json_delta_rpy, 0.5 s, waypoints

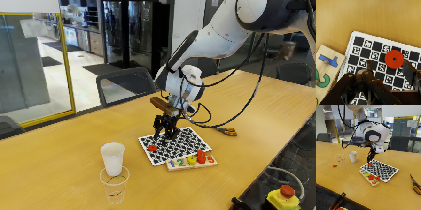R 593 -124 68, 13 41 -90, 99 -15 7, 52. Camera 105 450 593, 60 -68 -42, -74 -68 4

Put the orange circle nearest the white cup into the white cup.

{"arm": {"position": {"x": 27.4, "y": 11.6, "z": -20.0}, "rotation": {"roll": 3.6, "pitch": 0.3, "yaw": 0.8}}}
